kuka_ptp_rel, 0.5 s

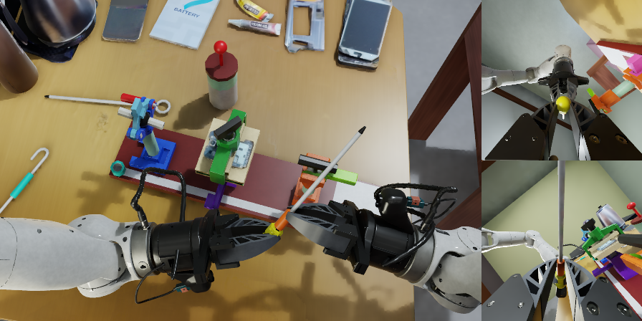R joints -19 -42 -46 -95 118 -38 60, 304 -5 175, 15 97 20, 77 1 -64, 12. L joints 30 -40 37 -91 69 38 62, 286 21 153, 16 -97 20, 78 0 -63, 20. Camera 92 42 834, 40 4 -91, 11 -99 0

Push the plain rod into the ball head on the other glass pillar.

R: PTP_REL {A1 0.00, A2 0.06, A3 0.00, A4 0.00, A5 0.00, A6 0.00, A7 0.00}
R: GRIP(0.0)
L: PTP_REL {A1 -1.58, A2 0.21, A3 0.48, A4 -0.75, A5 0.91, A6 -1.57, A7 -1.13}
L: GRIP(0.0)
